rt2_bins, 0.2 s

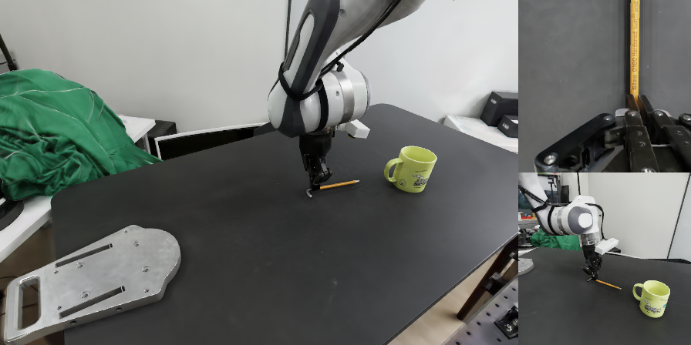R 564 -88 25, -4 -13 -99, -96 29 0, 7. Camera 130 377 479, 69 -46 -56, -54 -84 3

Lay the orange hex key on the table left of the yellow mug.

0 128 128 127 128 128 128 254
